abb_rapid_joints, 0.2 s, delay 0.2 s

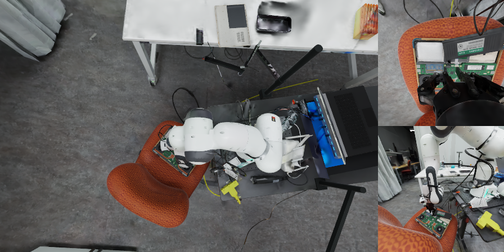R joints -11 57 1 -128 9 186 -65, 432 -88 -187, -1 -1 -100, -72 70 0, 35. Camera 356 32 1213, -3 -18 -98, -99 14 0
MoveAbsJ [-11.3,57.0,1.4,-128.4,8.8,186.1,-65.2], vmax, fine, tool0;
g_MoveTo 34.5;

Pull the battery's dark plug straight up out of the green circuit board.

MoveAbsJ [-11.2,59.5,1.4,-126.2,8.8,186.2,-65.0], vmax, fine, tool0;
g_MoveTo 34.8;
